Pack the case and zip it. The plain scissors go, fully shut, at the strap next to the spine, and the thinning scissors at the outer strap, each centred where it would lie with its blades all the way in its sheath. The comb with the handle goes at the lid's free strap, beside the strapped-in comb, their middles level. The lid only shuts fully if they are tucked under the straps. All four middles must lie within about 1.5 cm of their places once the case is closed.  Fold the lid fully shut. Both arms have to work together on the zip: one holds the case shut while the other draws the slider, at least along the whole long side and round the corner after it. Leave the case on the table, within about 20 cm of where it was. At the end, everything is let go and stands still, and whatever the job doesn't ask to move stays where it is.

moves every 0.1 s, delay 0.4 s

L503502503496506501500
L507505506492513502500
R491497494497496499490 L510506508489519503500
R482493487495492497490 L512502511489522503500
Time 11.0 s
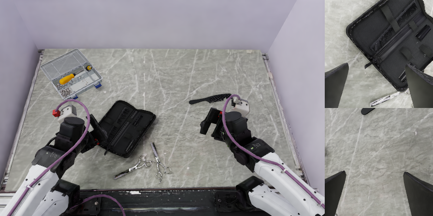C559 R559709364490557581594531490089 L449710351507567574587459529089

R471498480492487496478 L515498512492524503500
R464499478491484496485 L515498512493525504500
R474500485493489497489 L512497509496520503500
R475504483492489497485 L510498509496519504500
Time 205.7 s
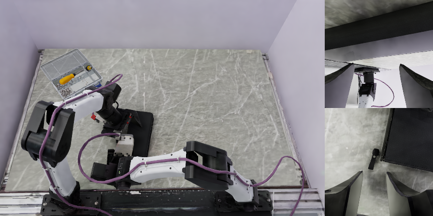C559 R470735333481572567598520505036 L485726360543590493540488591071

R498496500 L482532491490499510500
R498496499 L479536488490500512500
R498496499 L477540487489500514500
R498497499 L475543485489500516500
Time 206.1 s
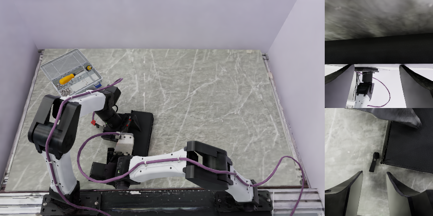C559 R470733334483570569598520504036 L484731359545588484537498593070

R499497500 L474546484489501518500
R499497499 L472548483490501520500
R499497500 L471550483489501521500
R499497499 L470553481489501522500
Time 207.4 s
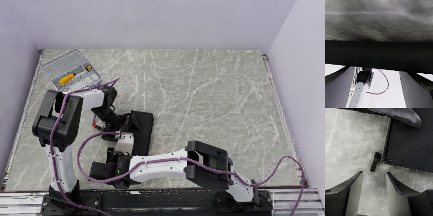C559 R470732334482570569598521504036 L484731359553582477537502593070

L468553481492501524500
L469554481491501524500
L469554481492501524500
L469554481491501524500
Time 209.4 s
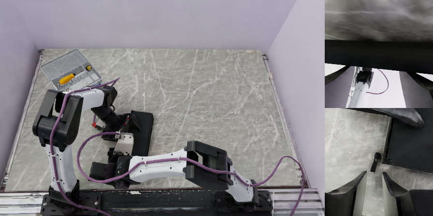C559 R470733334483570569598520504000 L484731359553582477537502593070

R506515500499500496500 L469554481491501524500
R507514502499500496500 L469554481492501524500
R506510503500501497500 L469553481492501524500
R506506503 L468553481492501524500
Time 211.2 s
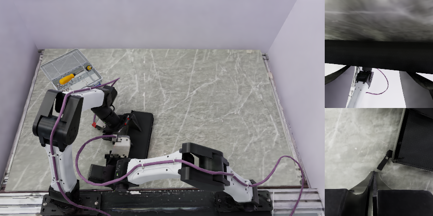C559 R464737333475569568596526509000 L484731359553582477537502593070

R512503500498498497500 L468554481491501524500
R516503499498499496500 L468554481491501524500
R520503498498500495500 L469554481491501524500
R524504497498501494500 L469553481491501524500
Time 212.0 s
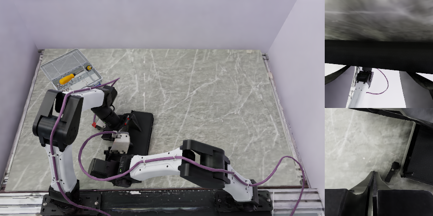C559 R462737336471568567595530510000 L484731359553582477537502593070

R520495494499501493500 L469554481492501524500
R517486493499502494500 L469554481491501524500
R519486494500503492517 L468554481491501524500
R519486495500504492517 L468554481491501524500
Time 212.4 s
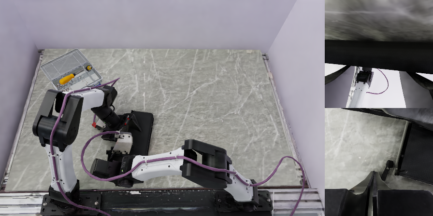C559 R464737336472568568595531508000 L484731359553582477537502593070

R516486496500505493532 L468554480491501524500
R517487497501505492519 L469553481491501524500
R514487498502504494513 L469553481491502524500
R512490500502503495500 L469553481491501524500
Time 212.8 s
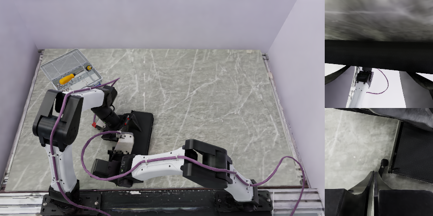C559 R466736335476570567596527505015 L484731359553582477537502593070

R510492501503502496500 L468554480491501524500
R507491501503502497500 L469553481492501524500
R506491501503501498500 L469553481492501524500
R505491501503501498500 L469553481492501524500
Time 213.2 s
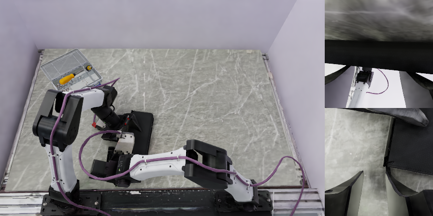C559 R469735334482572567597523502033 L484731359553582477537502593070

R503492501503501499500 L468554481491501524500
R502492501 L468554481491501524500
R500492502 L468554481491501524500
R499494502 L469554481491501524500
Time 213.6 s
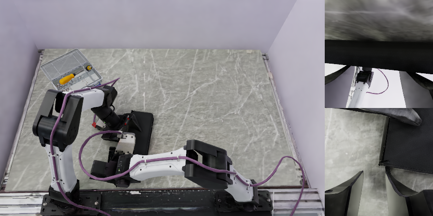C559 R470735334483572567598521501033 L484731359553582477537502593070

R498494502 L469554480491501524500
R498494501 L469554481491501524500
R498495501 L468553480491501524500
R498495501 L468553481491501524500
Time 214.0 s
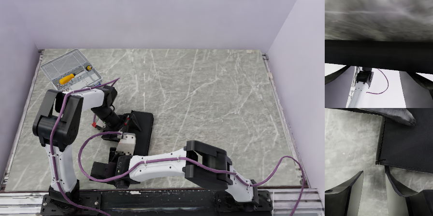C559 R472734334485571569598519501033 L484731359553582477537502593070

R498495501 L468553480491501524500
R498495500 L469553481492501524500
R498495500 L469553481492501524500
R497496500 L469554481492501524500
R498497500 L469554481491501524500
L468554481491501524500
L468554481491501524500
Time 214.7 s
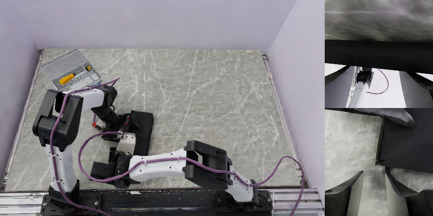C559 R472734334486571569598519501033 L484731359553582477537502593070

L468554481491501524500
L469554481491501524500
L469553481491501524500
L469553480491501524500
R502501499499501499500 L468553480491501524500
R505502498499503498500 L468554480491501524500
R508502497499504497500 L468554481492501524500
R510503497499505496500 L469554481492501524500
R513505497499506494500 L469553481492501524500
R512506497499505495500 L468554481491501524500
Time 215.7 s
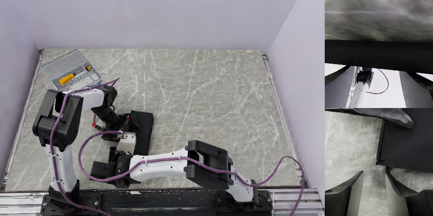C559 R472733334486571569598520500033 L484731359553582477537502593070

R510508497500504495500 L468554481491501524500
R510511498500502495500 L468554481491501524500
R508511498500501495500 L469553481491501524500
R506511499501501496500 L469553480491501524500
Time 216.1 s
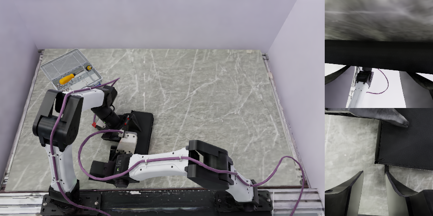C559 R473730334489572569598520496033 L484731359553582477537502593070

R506511499501501496500 L469554480491501524500
R505510499501501496500 L468554481491501524500
R504510499500500496500 L469554481491501524500
R503510500500500497500 L469553481492501524500
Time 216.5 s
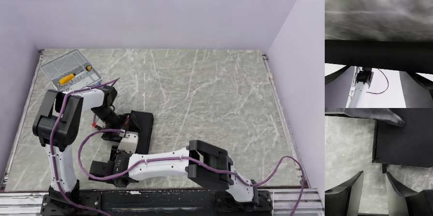C559 R474731334490572569598519494033 L484731359553582477537502593070

R502508500 L468553480491501524500
R501504500 L468553481491501524500
L468554481491501524500
L469554481491501524500
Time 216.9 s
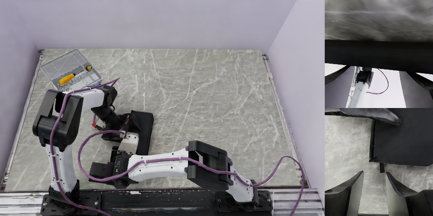C559 R475732333492572569598517494033 L484731359553582477537502593070

L469554480492502524500
R502504501500500499500 L469553481492502524500
R503507501 L468553481491501524500
R503507501 L468554481491501524500
R504510501500500497493 L468554480491501524500
R506513501500500496493 L469553481492502524500
R506512501500500496495 L469553481492501524500
R505513501499500496500 L469554481492501524500
R505515500499500496500 L468554480491501524500
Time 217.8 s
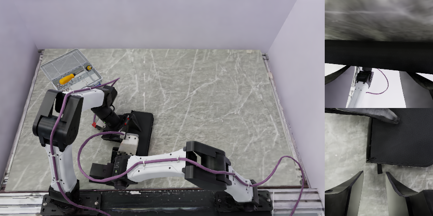C559 R475733333493572569599515494033 L484731359553582477537502593070

R505515499498500497500 L468554481491501524500
R504516499498500497500 L469554481491501524500
R504514499497500497473 L469553481491501524500
R503509499498500498473 L469554481491501524500
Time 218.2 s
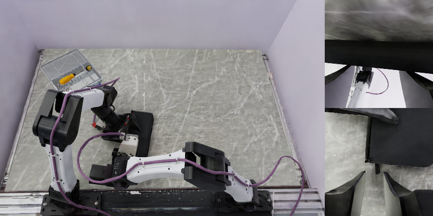C559 R475733333494571570599514494027 L484731359553582477537502593070

R501505499498500500483 L468553481491501524500
R500505499498500500492 L468554480491501524500
R500505499498500500492 L468553480491501524500
R500504499498500500492 L469554480492501524500
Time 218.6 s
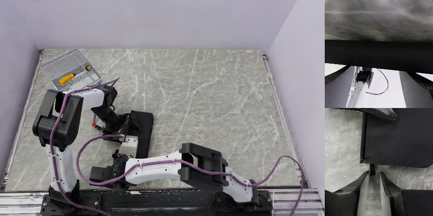C559 R477736333496571570599511495009 L484731359553582477537502593070

R500504499 L469553481492501524500
R500504499 L469554481492501524500
R500504499 L468554481491501524500
R500504499 L468554481491501524500
R500504499 L469554481491501524500
R500504499 L469554480491501524500
R500504499 L469554480491501524500
R500504499 L468553481491501524500
R500504499 L468553481491501524500
R511503500498502497492 L469553481491501524500
R521501500498504493492 L469554480491501524500
R530501501497505490492 L469554481492501524500
R538499501497507488492 L468554481492501524500
R546499501497505488492 L469553481492501524500
R553499500498502488492 L468554481491501524500
R556499500498496489492 L468554481491501524500
R553499501499490490492 L468554481491501524500
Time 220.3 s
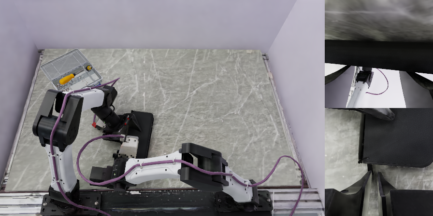C559 R477736333497571570599511493009 L484731359553582477537502593070

R543498502499484491492 L469553480491501524500
R536497502500478491492 L469553480491501524500
R527497504501474492492 L469554481491501524500
R521496505502472493492 L468554481491501524500
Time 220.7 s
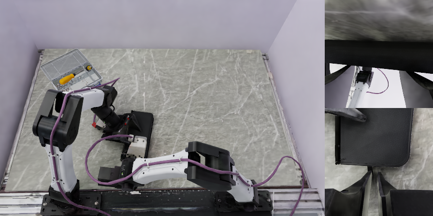C559 R488736333499572570599509493009 L484731359553582477537502593070

R516496507502470494492 L468554481491501524500
R512496508502469494492 L468553480491501524500
R510496509503469495492 L469553481492501524500
R509495510504469496492 L469553480492502524500
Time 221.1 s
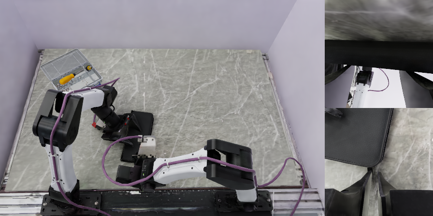C559 R496736333486572568599506513009 L484731359553582477537502593070

R508495511504469496492 L469554481492501524500
R507495512505469497492 L468554481491501524500
R505495515505469497492 L468554481491501524500
R502495516505469498492 L468554481491501524500
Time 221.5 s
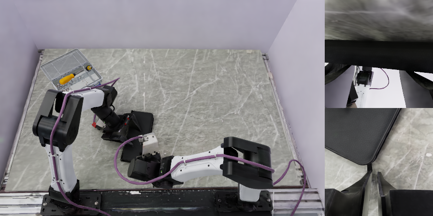C559 R498736334472573562593505536009 L484731359553582477537502593070

R500495516505468499492 L469554481491501524500
R497495513504467500492 L469554480491502524500
R496495513503465501492 L469553481491501524500
R496495514503464501492 L468553480491501524500
